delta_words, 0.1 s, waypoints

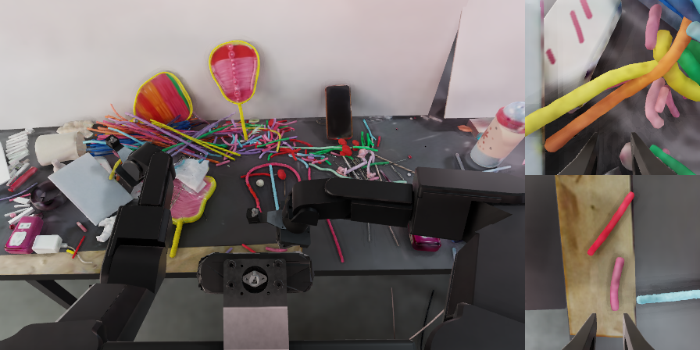R 31 688 378, -25 97 1, 4 0 100, 19. L -403 719 621, -56 76 34, 53 1 85, 23. Camera 745, -2 76 65, 100 3 0

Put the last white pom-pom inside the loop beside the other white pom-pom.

R right 0 ccw 1 open 1 L right 8 up 18 near 1 tipaway 1 cw 1 open 7
